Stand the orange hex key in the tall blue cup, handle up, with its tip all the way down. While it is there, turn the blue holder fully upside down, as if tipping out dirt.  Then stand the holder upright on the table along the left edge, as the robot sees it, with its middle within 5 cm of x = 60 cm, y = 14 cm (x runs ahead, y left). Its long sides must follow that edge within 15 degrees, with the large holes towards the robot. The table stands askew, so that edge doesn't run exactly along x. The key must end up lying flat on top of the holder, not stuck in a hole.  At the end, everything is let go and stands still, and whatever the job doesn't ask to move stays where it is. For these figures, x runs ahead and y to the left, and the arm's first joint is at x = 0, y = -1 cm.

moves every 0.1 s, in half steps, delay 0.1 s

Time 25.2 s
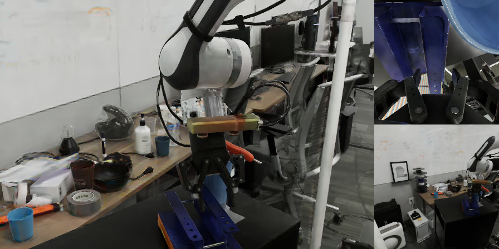C519 R515606435512590458596500528060e567464400

R498516504
R497512505
R497510505
R497506505
R497506505
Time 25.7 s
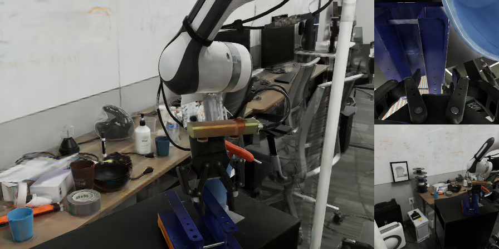C519 R515607435513590458596500528060e566465400

R497504505
R497504505
R498504504
hold
hold
R504502497
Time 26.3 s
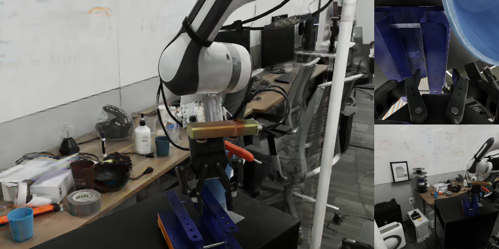C519 R514608435512591460596500528060e566465400

R504500497
R504500497
R504498497
R502498496
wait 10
R501498498500500500460
R501500498500500500460
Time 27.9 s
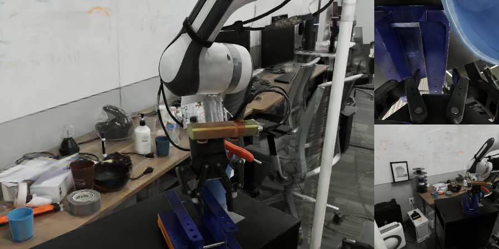C519 R514608435512591460596500528058e566465400

R500500500500500500460
R500500500500500500460
R500500500500500500463
R502502501500500500471
R502502501500500500471
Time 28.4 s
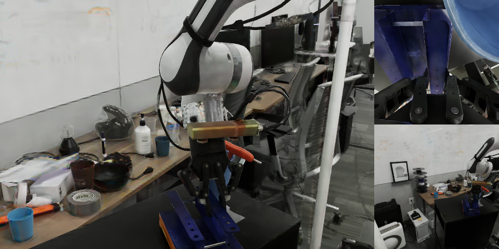C519 R514608435511591459596501528028e566464400

R502502501500500500471
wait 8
R500494496
R500486488
R495466472
R489446453
R475424436499500506490
R465406426497500510490
R439394415492502532490
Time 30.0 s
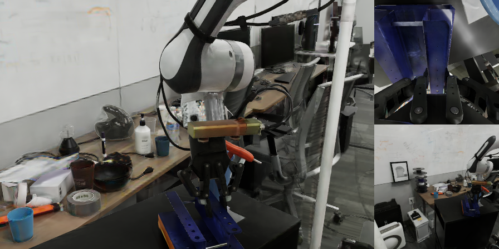C519 R513604429510591459595503530028e569461397

R423390408485504549490
R408390405478502570490
R405392407476500582490
R406392413475498589490
R410392419475496591490
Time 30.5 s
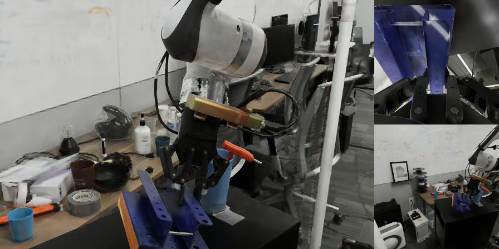C519 R496589411474581447586544524028e578454392

R412390423475496591490
R415384422473494592490
R417378423471492596490
R419372426470492597490
R424370434468494596490
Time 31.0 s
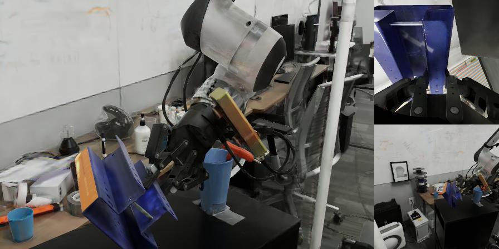C519 R483574396438545435548587515028e581453392

R428372440468494596490
R434376446465494597490
R439378449464494596490
R447378455463494598490
R449378461463492598490
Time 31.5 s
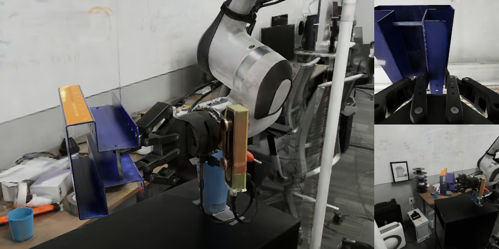C519 R474555384429493430492600497028e575458398

R456376467460492599490
R461376472458492598490
R471374478458492598490
R480376482458490598490
R492374486455490599490
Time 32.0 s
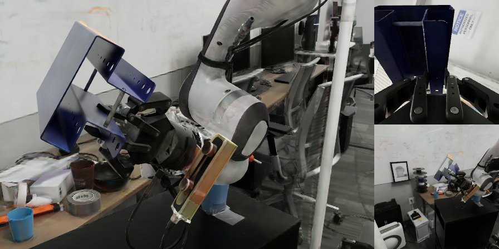C519 R470536375450443435440577478028e563472408

R500374491455490599490
R512378495456488597490
R521384495459488596490
R527402496464486587490
R529418497470486577490
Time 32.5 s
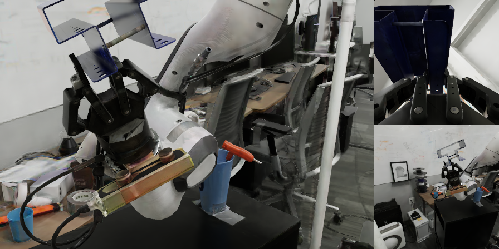C519 R470516372487414452412533465028e553486411

R525444500479488559490
R522464505486488542490
R519482508493490530490
R516492509497490521490
R514496508499490515490
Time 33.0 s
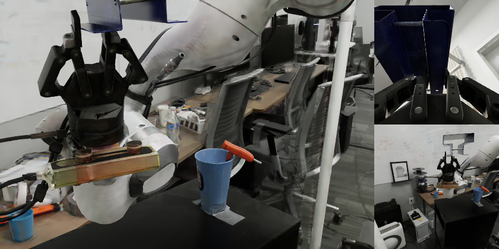C519 R472507371511408462408505461028e547494410

R513496505500490513490
R514496503500490512490
R515494501500490512490
R510494499501492510490
R505496498501494507490
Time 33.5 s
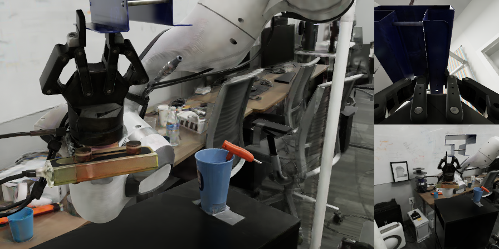C519 R474507372516409462409501459028e547495410

hold
hold
hold
hold
hold
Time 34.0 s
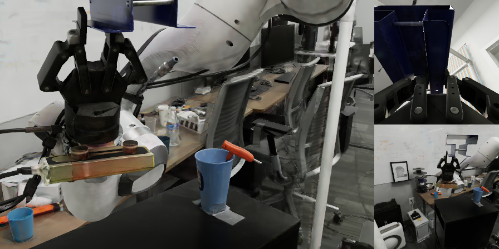C519 R474507372519409463409499458028e546496410

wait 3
R495510504505500491490
R490520506508498481490
R476550510519496460490
R464578512528494440490
R459596516537494424490
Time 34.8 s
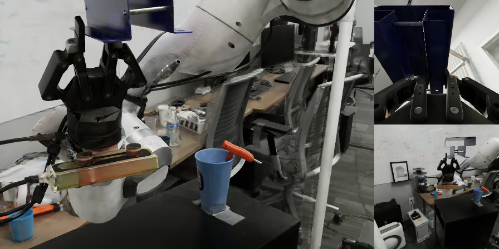C519 R471512373509410458411512455028e547496411

R462602520543494416490
R466596520548494412490
R472588519550494413490
R480582516550492413490
R487580516551492414490
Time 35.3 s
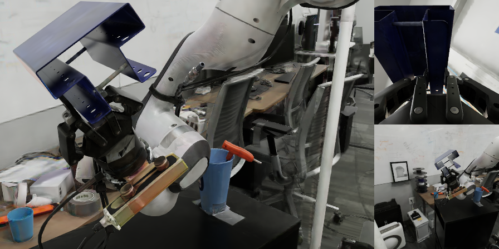C519 R462534379470430435433564462028e553489414

R492580519551492414490
R496580520551492414490
R500578525550492416490
R504578527552492417490
R509576530551492419490
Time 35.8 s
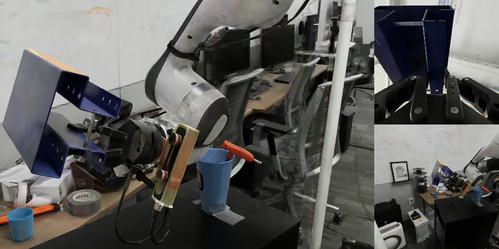C519 R459551385450471418473595483028e560476410

R510576535551494419490
R514574542552494421490
R514572546554494422490
R514570553553494424490
R511570559555496425490
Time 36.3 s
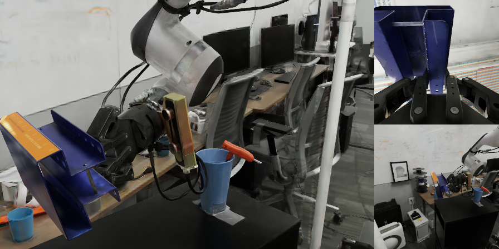C519 R461569393457531415527594521028e562468400

R513570564556496426490
R516570568555496428490
R519568574557496429490
R519570579559496430490
R520574584561496431490
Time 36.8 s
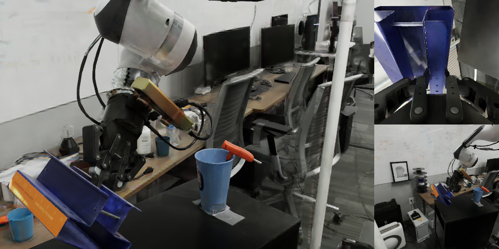C519 R465581403484570431559563550028e559468394

R521576587561496431490
R520576584558498436490
R521574578553496440490
R515572560538498455490
R509570546526498469490
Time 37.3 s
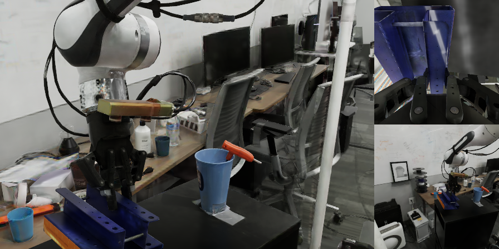C519 R471595416521590463573511568028e549477389

R503564531514500483490
R505556523508500489490
R504542518504500493490
R500532516
R497520514
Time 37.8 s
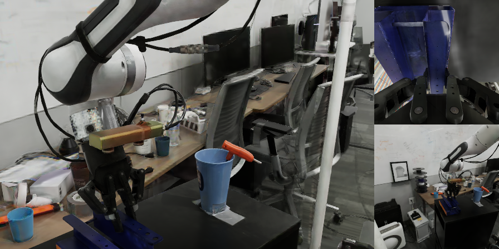C519 R472606419528590468573502569028e543485388

R497514514
R498506512
R500506512
R500506512
R500506512
R500506512
R500506512
R500506512503502499524
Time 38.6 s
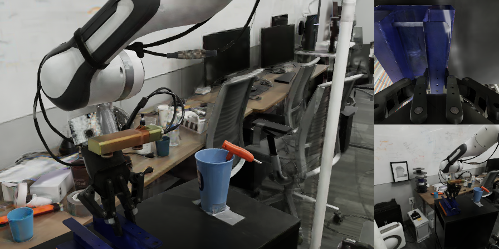C519 R471607419528590468573501569029e542487389

R500506509503502499524
R502506505503500499524
R502506501500500500517
R503506499500500500507
R503506499
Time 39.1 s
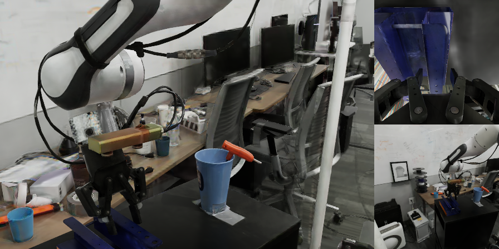C519 R471607420528591469573501568053e542487389

R501504498
hold
hold
R498488499
R498478499
R498448504499500502493
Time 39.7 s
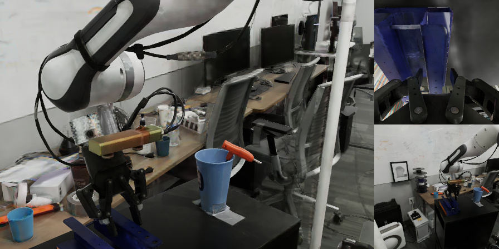C519 R471608421528591469573501568053e542486389

R501420507499500502493
R521396520492496511493
R543384530485492519500
R577384547475486537500
R609390555467482548500
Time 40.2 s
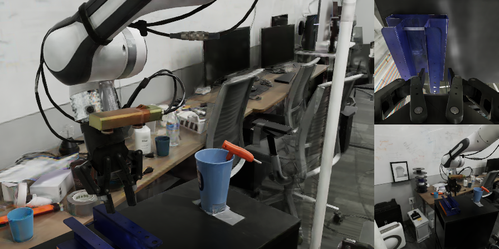C519 R471595427521592468571508570044e548480391

R625398554460480560500
R630402550457480566500
R627408546458478568500
R619412540459478571500
R614420537459476571500
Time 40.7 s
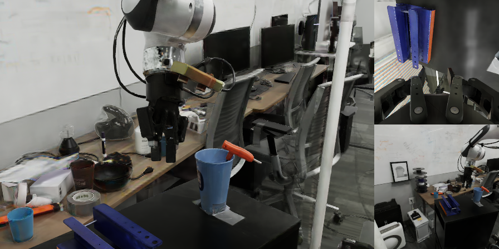C519 R493579445494585448553547571044e565466401

R610426541461478572500
R606436548461478572500
R604444556463478573500
R602454564463478573500
R597466578463478573500
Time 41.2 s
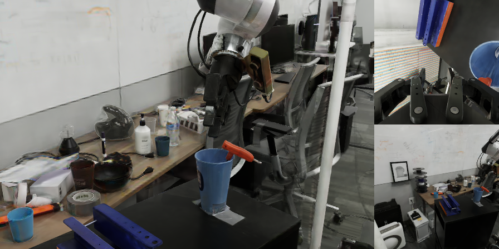C519 R516568456471563428519578560044e578465413

R587482584464478569500
R580494587465478568500
R559520575473480558500
R544538565477482551500
R519564545484486537500
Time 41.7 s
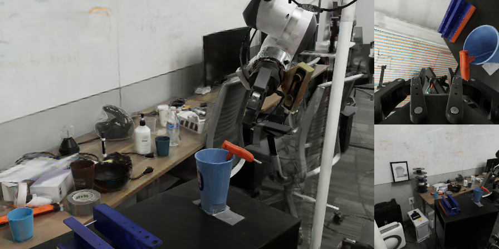C519 R534568469462537416488589545044e584478430

R501580528490490527500
R487580516495492518500
R484570509497494514500
R485544508500496513500
R485524510500498512500
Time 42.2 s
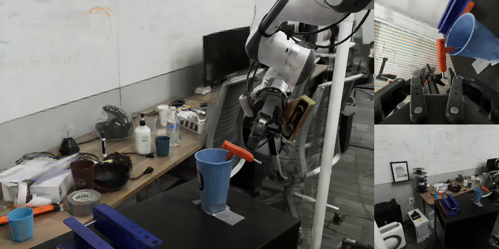C519 R537584472463529412478590538044e584495441

R489504512502500513500
R489494512503502511500
R490488510501502510500
R489488508501502510500
R490490506501502510500
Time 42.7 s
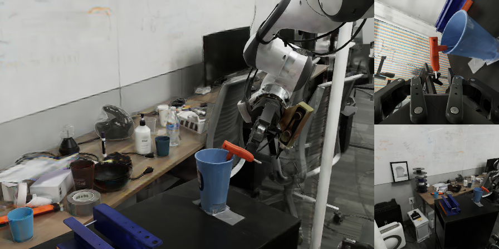C519 R537587473464529411477589538044e584498442

R488490505500502512500
R491492504500502509500
R495494502499502506500
R497496501
hold
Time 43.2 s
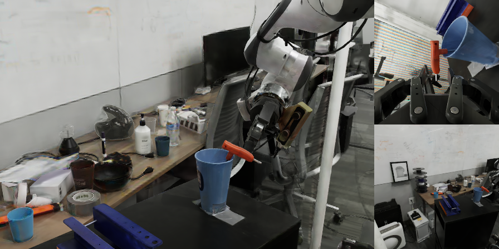C519 R535586474461528412474588539044e584498442

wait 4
R499502493
R496504486
R488510468
R480516453
R478518445
R477518442
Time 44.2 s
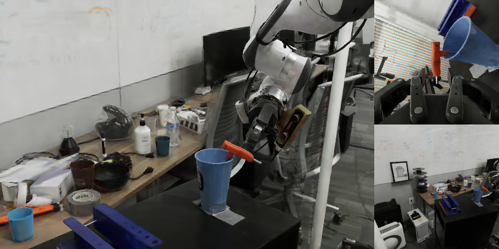C519 R534587471462525411472589537044e584498442

R482510454
R490502465505502498500
R496496477507504499500
R499494486507504499500
R501494489505504498500
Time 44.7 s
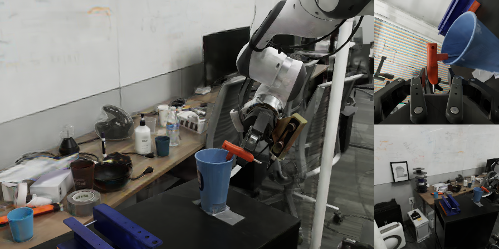C519 R531590465463525411471589536044e581496440

R501494489505504498500
R501496489505504498500
R501496489505504498500
R501496489
R502496488
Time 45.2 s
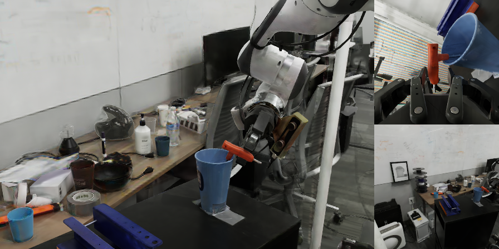C519 R531589465462527412472588539044e582494440

R501500489499500497460
R502504492499500497460
R502506496499500497460
R504506502501500498469
R503502504500498500479
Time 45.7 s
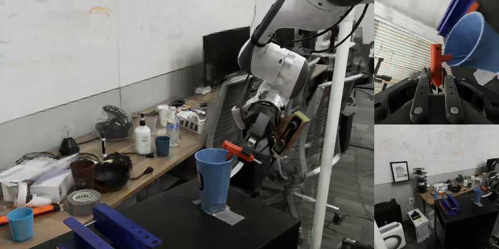C519 R531589463461527412473588539020e581492438

R503502504500498500479
R503502504500498500480
R503502504
R503502504
R503502504
R503502504
R503502504
R503502504
R503502504
R502502501
R502502501
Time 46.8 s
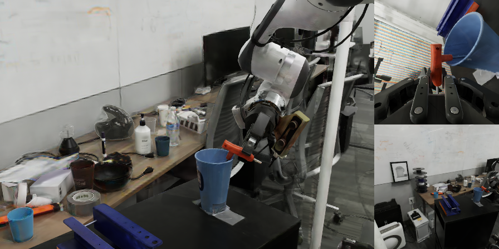C519 R531589464461528412473588540020e582492438

hold
hold
hold
hold
hold
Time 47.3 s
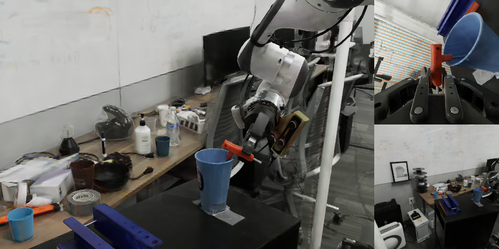C519 R531589464462527412472588539020e582492438

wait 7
R504494497
R506484497
R514458496
R520430493499502497490
R517390493498502492490
R510356494498502487490
R496332495498504483490
R484322491497504480490
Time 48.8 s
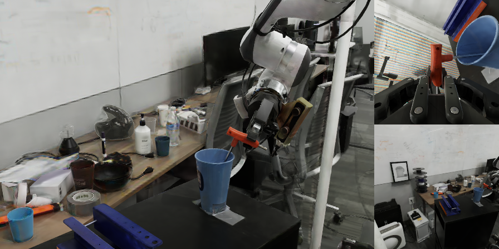C519 R533575465464527410475590537020e583486436

R476332482502504480490
R470350472508502481490
R456390451525498484490
R444422431538496484490
R428464406559494489490
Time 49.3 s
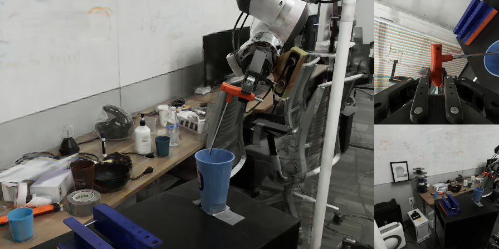C519 R528552463470538412483588544020e584472424

R416490386573492492490
R415506372581490494490
R419512365584488496490
R428522365581488498490
R433530368580490500490
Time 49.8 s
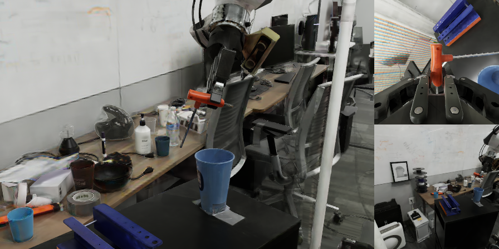C519 R509556447483577438479558578020e585455401

R440544376574490502490
R445554384572492501490
R447568392570492502490
R448576399567492502490
R447584405562492504490
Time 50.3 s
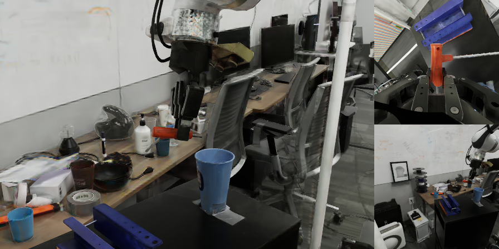C519 R494569427489597478470517594020e588448385

R445590409557494504490
R442594414554494505490
R438600418550494504490
R439590428542496507490
R443578437535498507490
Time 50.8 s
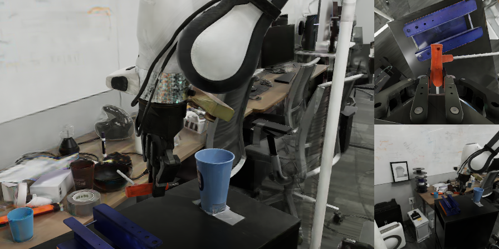C519 R485586412491599512461486591020e581450381

R456550460524502506490
R461526479517504507490
R468502492507504508490
R476490498502506508490
R484484500501506507490
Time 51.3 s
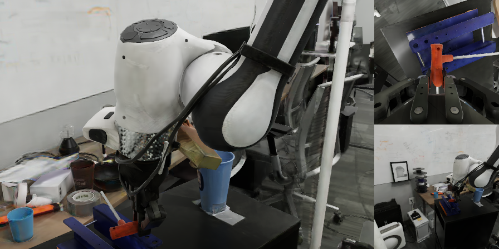C519 R480597405491596526459473587020e570456379

R488484498501506507490
R489486494501504507490
R491488491499504506490
R493488492499504506490
R497490494
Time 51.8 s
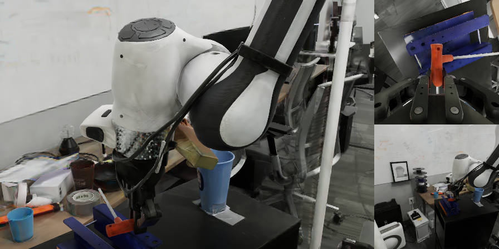C519 R478596405489596526460472587020e570456379

R501490498
R503492499
R504492500
R505496498
R507498499
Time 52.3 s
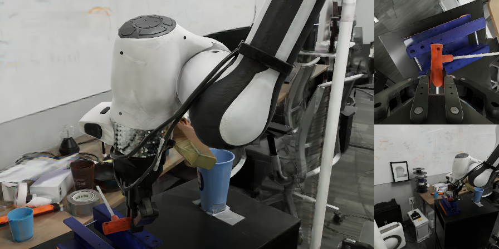C519 R477595405488596526462471588020e570456378

R508500498
R508502498
R507502499
hold
hold
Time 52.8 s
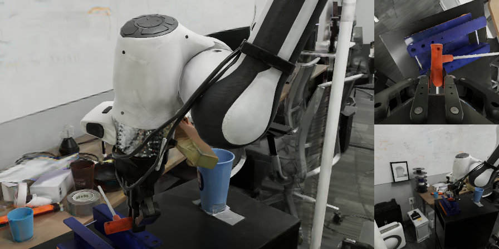C519 R478595405488596526462472588020e570455378

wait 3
R497506501
R497512501
R496526500
R496540498
R495546497
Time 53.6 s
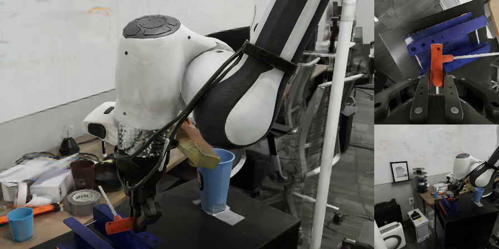C519 R478595405488596526461471588020e570455378

R492548498
R491542500
R488534500
R487524502
R486518501
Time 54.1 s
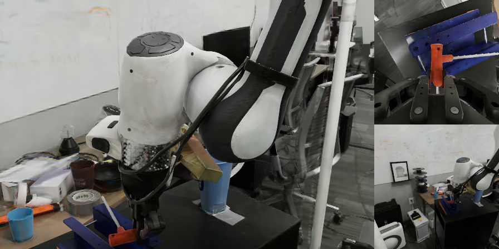C519 R480601405488596526461472588020e567457379

R486514501
R486512501
R486512501
R485512503
R485512503500500500515
R487510502500500500515
R492508502500500500515
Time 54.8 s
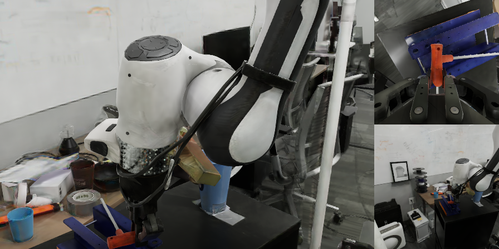C519 R478602405488596526461472588027e566458379

R497504501500500500508
hold
hold
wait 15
R504490497
R503484495
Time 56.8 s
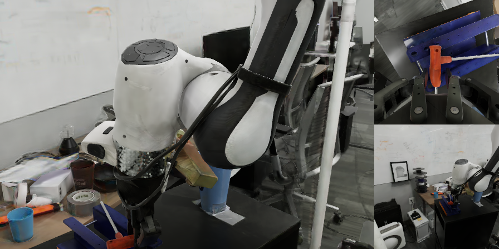C519 R478603405488596526461472588035e565459379

R505464491
R508446486
R511422483
R516404479
R516386479
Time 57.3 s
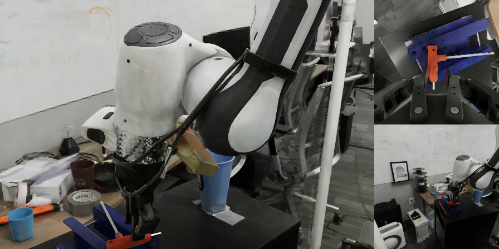C519 R477593404486595527463470588035e572455378

R518378480498498495500
R519386485497498494500
R519400485497496494500
R518432487497496494500
R516458488497496494500
